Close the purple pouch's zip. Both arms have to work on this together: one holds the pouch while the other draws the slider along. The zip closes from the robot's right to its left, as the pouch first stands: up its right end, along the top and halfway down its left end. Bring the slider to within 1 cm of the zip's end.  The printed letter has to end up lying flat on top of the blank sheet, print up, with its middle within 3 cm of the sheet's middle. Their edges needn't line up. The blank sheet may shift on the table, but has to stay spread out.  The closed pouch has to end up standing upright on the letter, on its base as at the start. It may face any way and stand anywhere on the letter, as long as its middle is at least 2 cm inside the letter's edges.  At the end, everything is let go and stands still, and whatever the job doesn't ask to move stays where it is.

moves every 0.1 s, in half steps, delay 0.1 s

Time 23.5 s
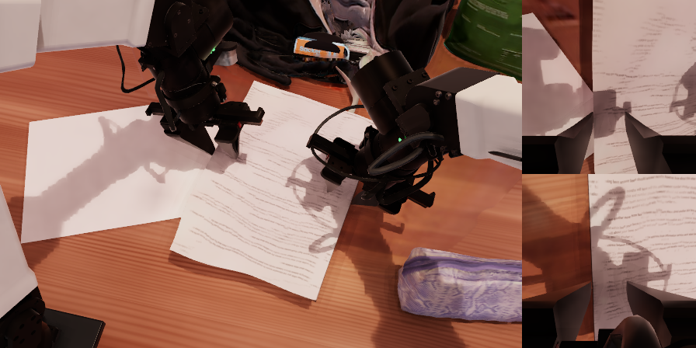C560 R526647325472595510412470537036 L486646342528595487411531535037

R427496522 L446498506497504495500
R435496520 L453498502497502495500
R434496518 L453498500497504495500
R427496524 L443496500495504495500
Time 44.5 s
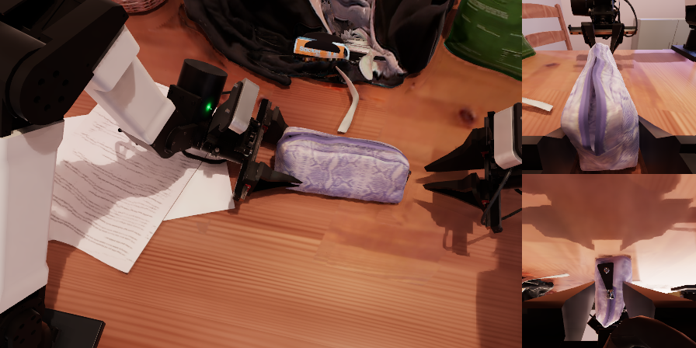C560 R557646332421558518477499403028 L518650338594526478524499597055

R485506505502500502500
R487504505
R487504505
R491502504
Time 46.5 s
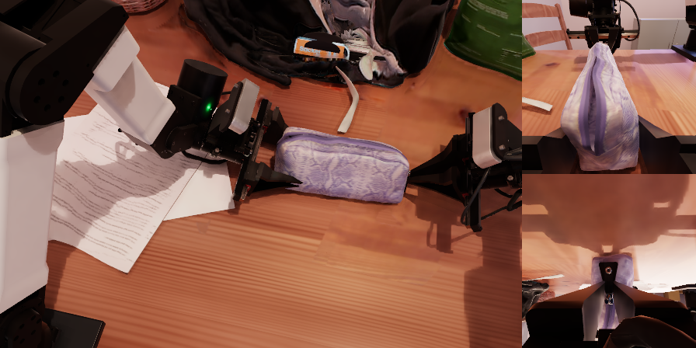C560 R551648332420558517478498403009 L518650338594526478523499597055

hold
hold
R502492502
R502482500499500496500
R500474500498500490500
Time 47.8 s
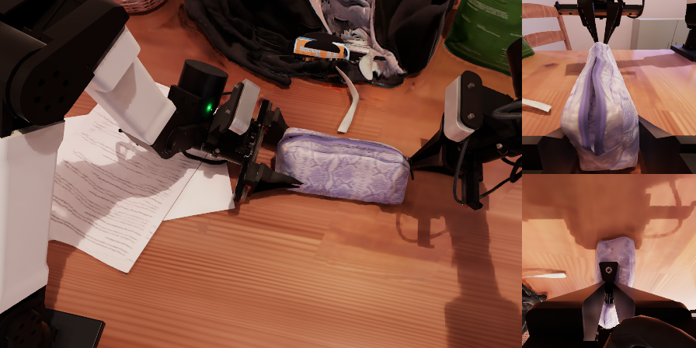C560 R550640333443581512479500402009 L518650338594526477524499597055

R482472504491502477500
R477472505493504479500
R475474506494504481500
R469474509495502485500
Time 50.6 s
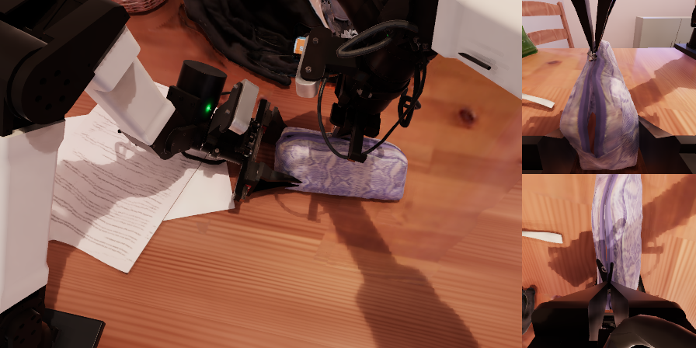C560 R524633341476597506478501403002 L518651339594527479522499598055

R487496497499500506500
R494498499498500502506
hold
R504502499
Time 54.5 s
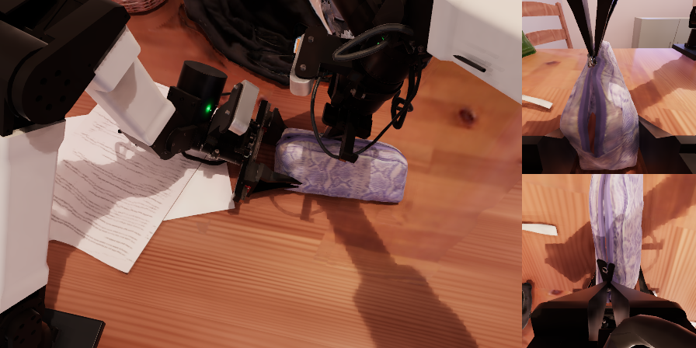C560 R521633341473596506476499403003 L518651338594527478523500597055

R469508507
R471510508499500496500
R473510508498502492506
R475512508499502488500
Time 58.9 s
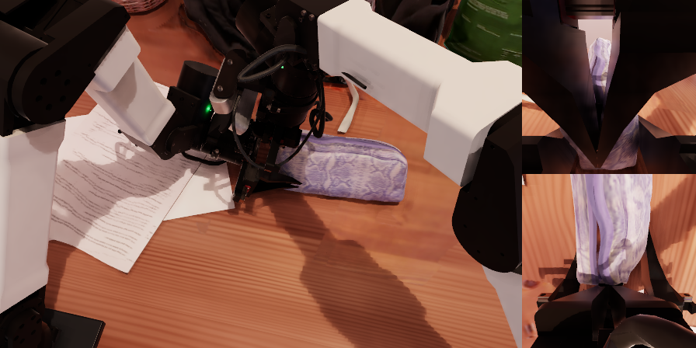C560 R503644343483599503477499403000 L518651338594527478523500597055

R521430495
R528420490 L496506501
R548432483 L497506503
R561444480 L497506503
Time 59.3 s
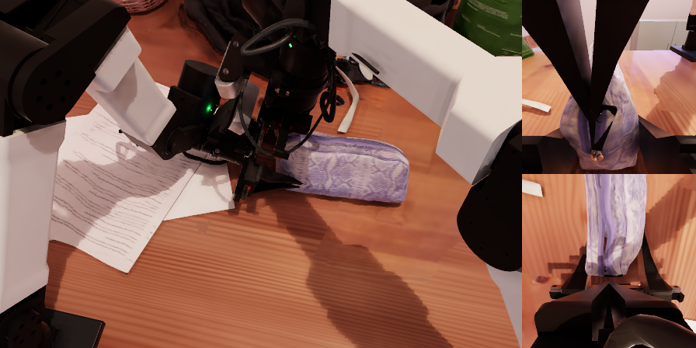C560 R508635342486599503477500403000 L518650338594526477524499597055

R558456483 L498504502
R554456484 L498504502
R558456483
R555456482503498505500
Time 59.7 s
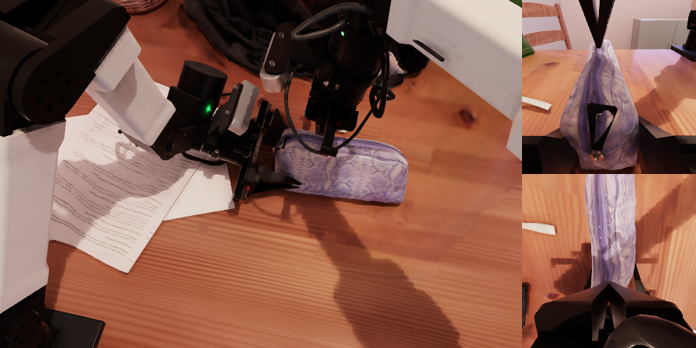C560 R521630339487599502476499403000 L518650338594526477523500597055

R555456482501498506500
R557458481501498506500
R551458481501496506500
R532468485501496506500
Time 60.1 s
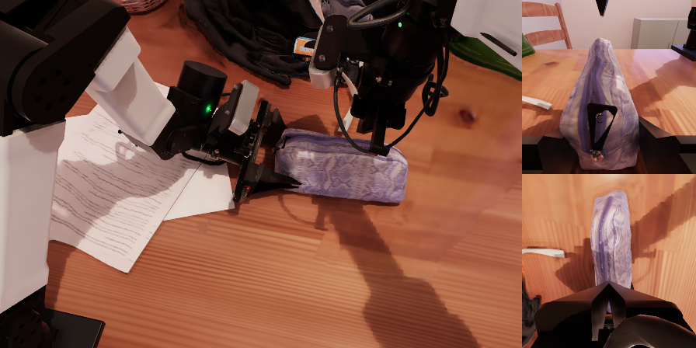C560 R533624336487599503475500403000 L518651338594526478523500597055

R523472485501496506500
R521472485501498506500
R522468487502498508500
R520472489501498506500
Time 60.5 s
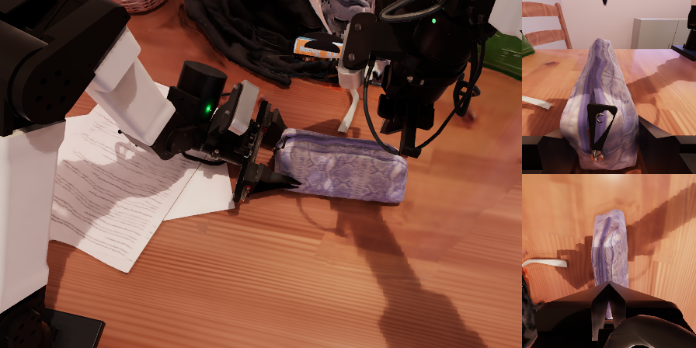C560 R539622334487599503476500403000 L518651338594526478523500597055

R514476489501498506500
R512476489501498506500
R510476490501498506500
R510476490501498506500
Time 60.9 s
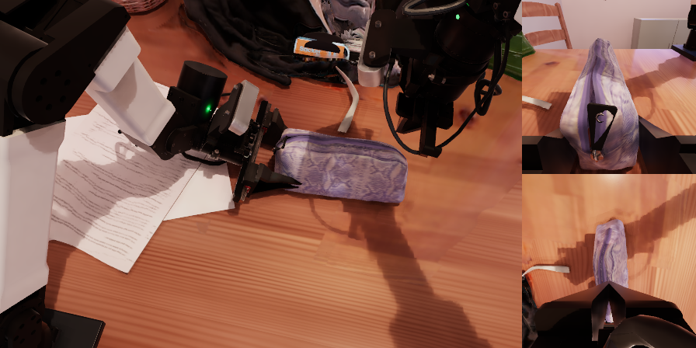C560 R543620333487599503476500403000 L518651338594526478523500597055

R508476490501498506500
R506478490501498506500
R500480492501498506500
R497482495501498506500
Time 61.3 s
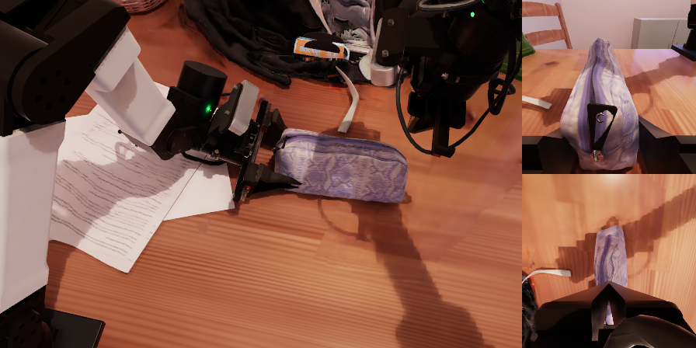C560 R545619333487599503475500403000 L518651338594526478523500597055

R495482495501498506500
R495482495501498506500
R495482495501498506500
R495482495501498506500
R497486497
R497492497
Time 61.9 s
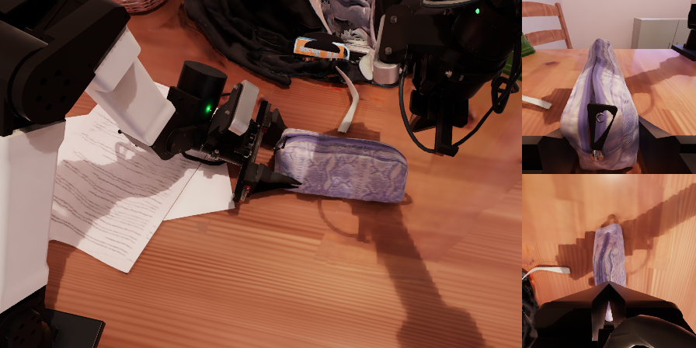C560 R545618332485599504476500403000 L518651338594527478523500597055

R500496498
hold
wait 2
L488468503
L477436505
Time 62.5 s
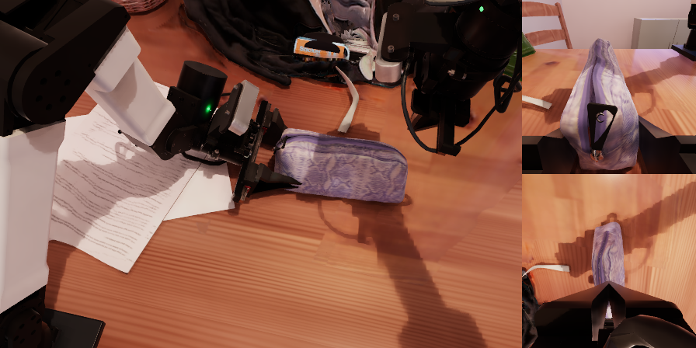C560 R545617332484599504476500403000 L517650338594527478523500597055

L456438505500488500490
L439458503496476501490
L454478504496478501490
L454484512500480498490
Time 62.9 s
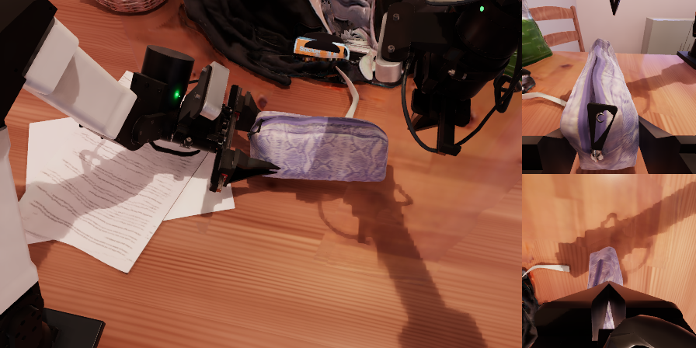C560 R545617332484599504476500403000 L508641340595529489512500599055

L441492511500478498490
L429494513502474500490
L457492509502484498490
L457492507502486498490
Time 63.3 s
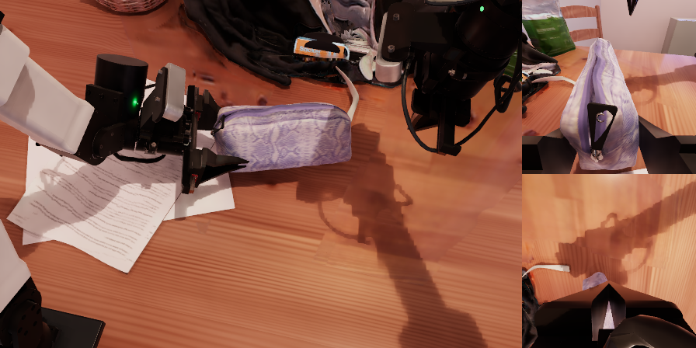C560 R545617332484599504476500403000 L496640342595530504496501600055

L442494508502480500490
L429494511502476500490
L457494507502486500490
L458494505502486500490
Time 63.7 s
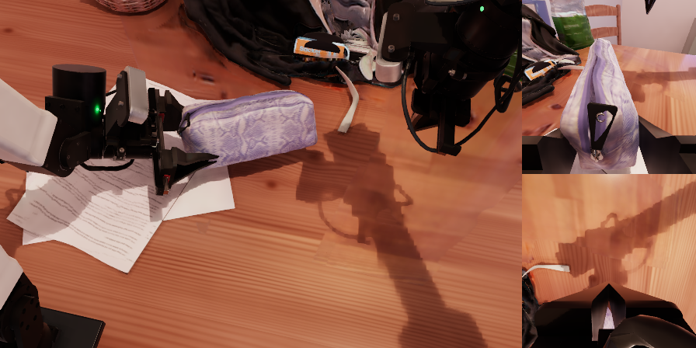C560 R545617332484599504476500403000 L485640344594531517481501598055

L442494507502480500490
L428496510502476500490
L456496505502486498490
L458496503502488498490
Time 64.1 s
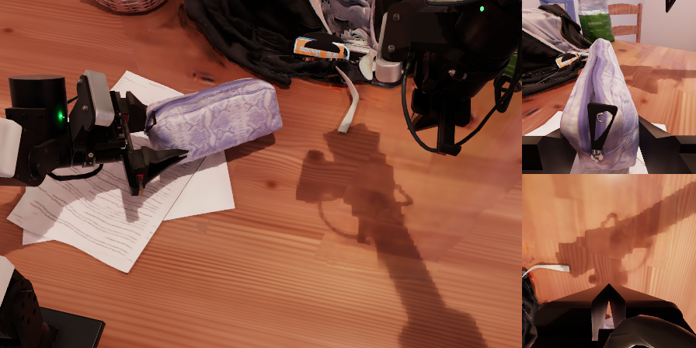C560 R545617332484599504476500403000 L473640346589532531467501594055

L444492506502482498490
L432492507502478500490
L459492501502490498490
L459494501502490498490
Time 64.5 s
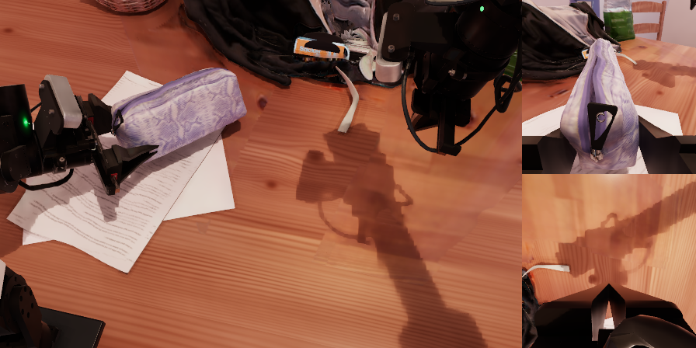C560 R545617332484599504476500403000 L462641348583533544453500588055

L447494503502484498490
L442496507502480498490
L464494502503488497490
L484508500
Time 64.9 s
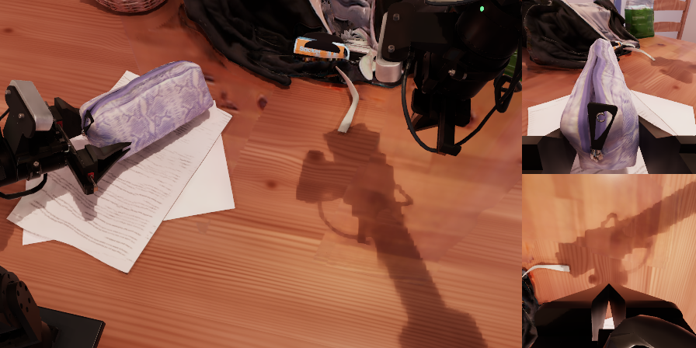C560 R545617332484599504476500403000 L451641349576534555442500581054

L492518500503504495490
L494520499503506497490
L496512501505506497490
L500506500505504497490
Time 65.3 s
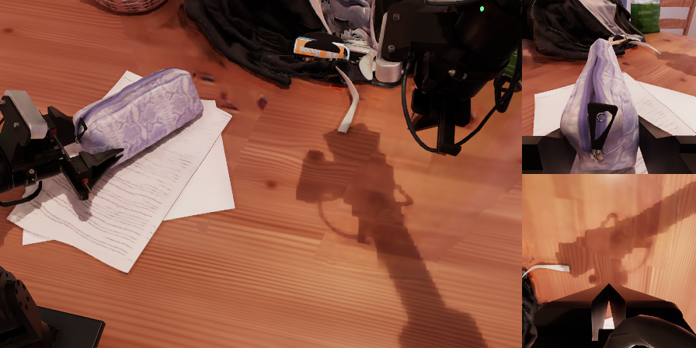C560 R545617332484599504476500403000 L448646349575535556440501580054

L502500500505504497490
L504500499505504495490
L506504499505504495490
L506506499505504495490
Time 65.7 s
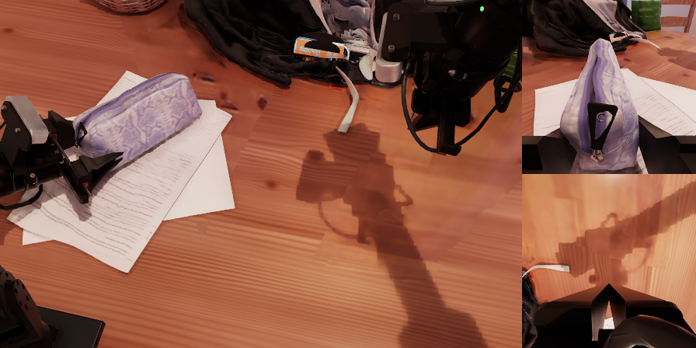C560 R545617332484599504476500403000 L447649349575535556440500580054

L506504499503506495490
L506500499503504495490
L505500497
L503498497
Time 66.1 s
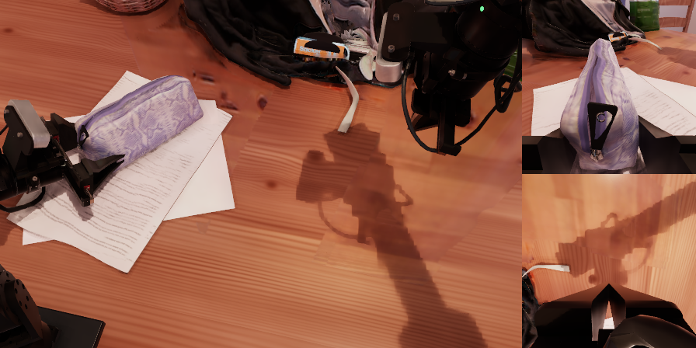C560 R545617332484599504476500403000 L447650349576533556441499581054

L503496497
L505496497
L505496497
L503496497
L504496499
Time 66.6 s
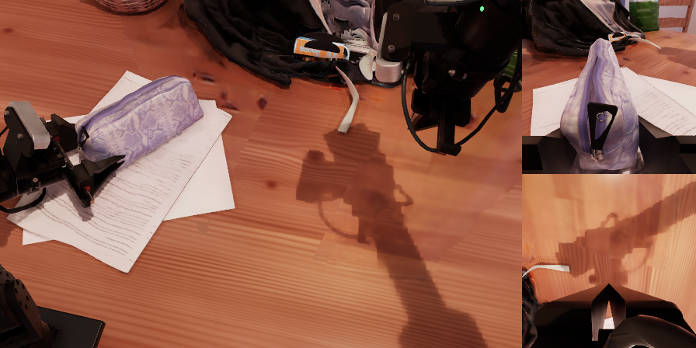C560 R545617332484599504476500403000 L447650349576533556441499581054

L504498499
hold
hold
hold
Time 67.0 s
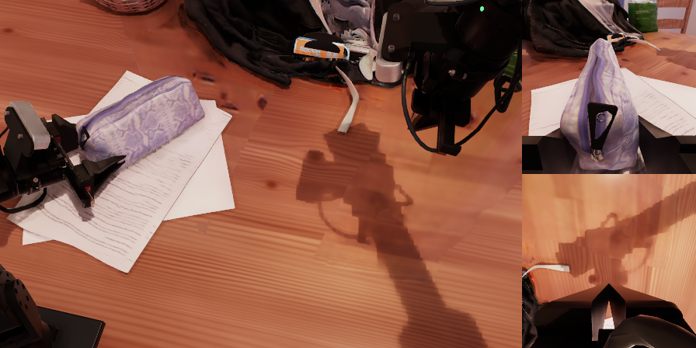C560 R545617332484599504476500403000 L448650349577532555442499581054

hold
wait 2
L500500500500500500535
L500500500500500500535
L500500500500500500527
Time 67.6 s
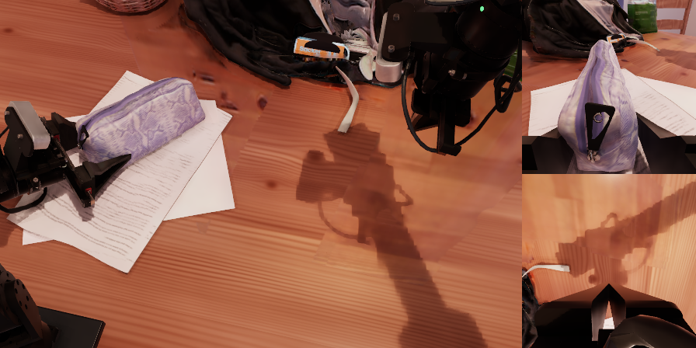C560 R545617332484599504476500403000 L448650349577532555442499582070

L498502500498500502508
hold
hold
hold
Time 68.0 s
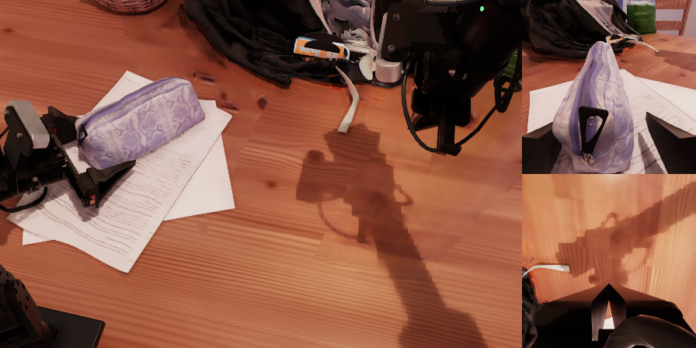C560 R545617332484599504476500403000 L448650349578532554443500582087

L491482498
L486464493
L482452485490500512500
L486446481480500521500
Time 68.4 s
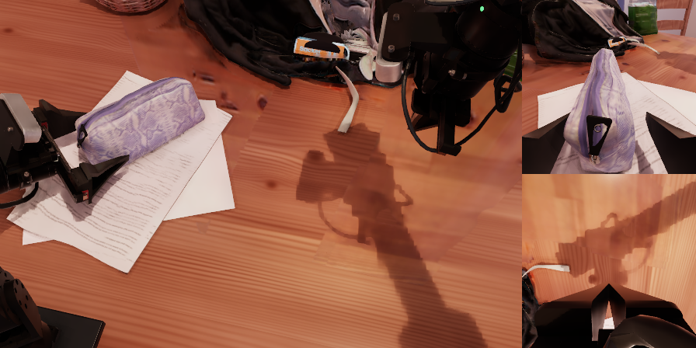C560 R545617332484599504476500403000 L446644349576533555442497581087

L484440475471500527500
L482436473470500529500
L483432471470500531500
L483430469470500531500
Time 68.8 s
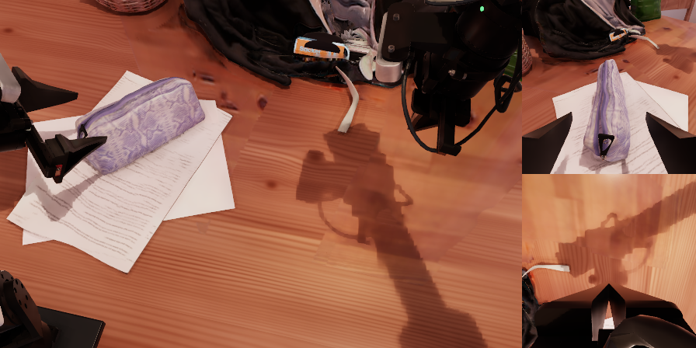C560 R545617332484599504476500403000 L442630347568553550442497581087

L489460478480500519500
L497492484487500507500
L500504492
hold
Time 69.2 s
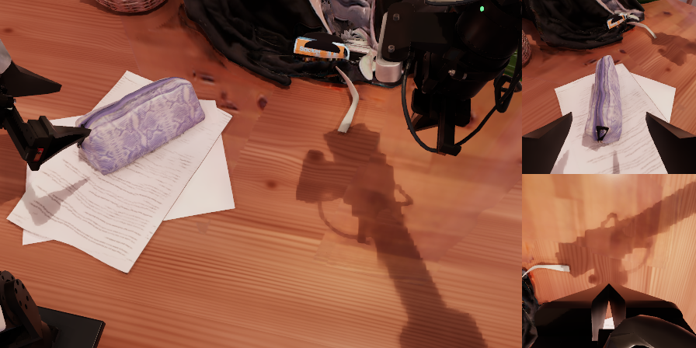C560 R545617332484599504476500403000 L440623344562565544442500582087

hold
hold
hold
hold
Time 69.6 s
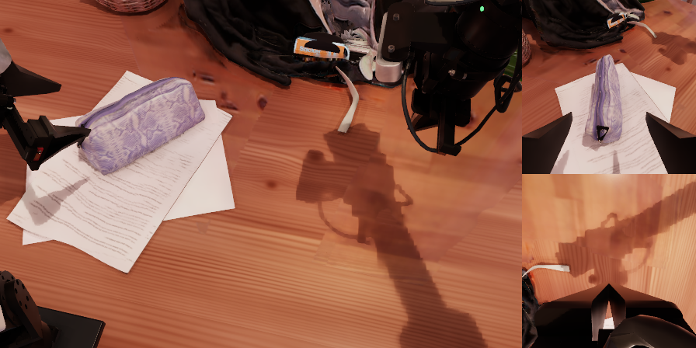C560 R545617332484599504476500403000 L440623344561565544442499582087

hold
R500500500500500500540
R500500500500500500540
R500500500500500500540
R500500500500500500540
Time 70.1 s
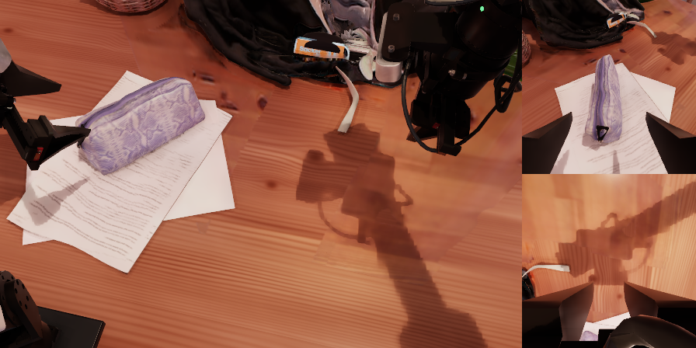C560 R545617332484599504476500403037 L440623344561566544442499582087

R500500500500500500540
R500500500500500500528
R500500500500500500512
hold
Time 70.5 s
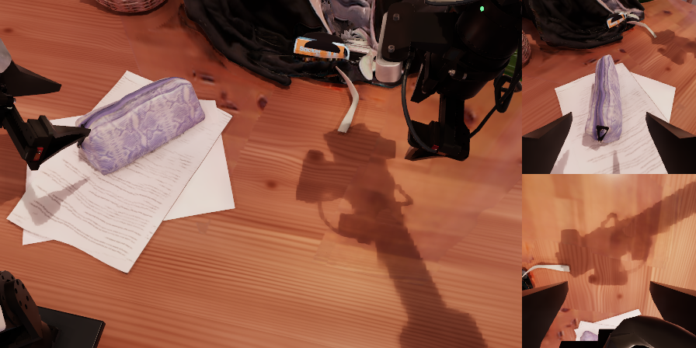C560 R545617332484599504476500403086 L440623344561566544442499582087

hold
hold
hold
hold
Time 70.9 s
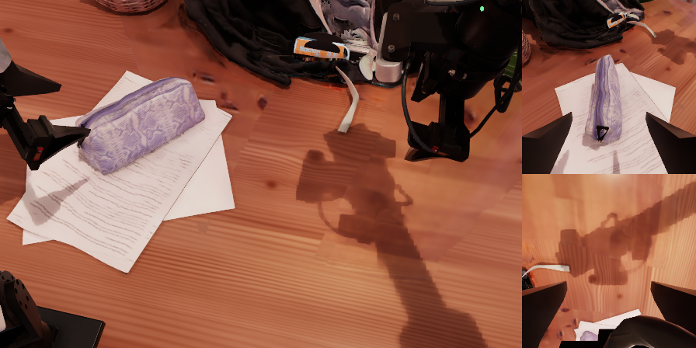C560 R545617332484599504476500403087 L440623344561566544442499582087

hold
hold
hold
hold
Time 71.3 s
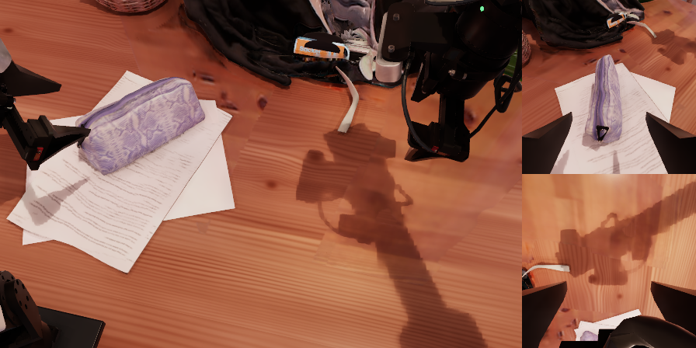C560 R545617332484599504476500403087 L440623344561566544442499582087

hold
hold
hold
hold
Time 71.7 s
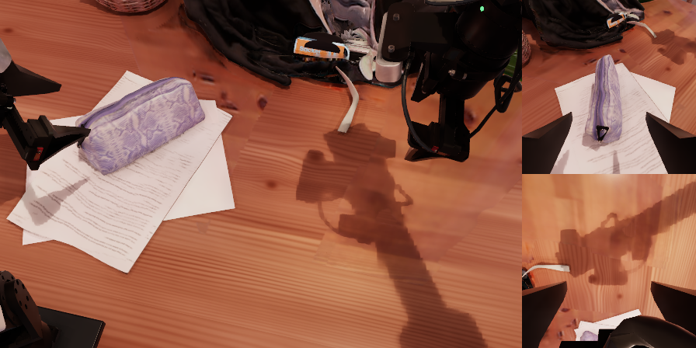C560 R545617332484599504476500403087 L440623344561566544442499582087

done
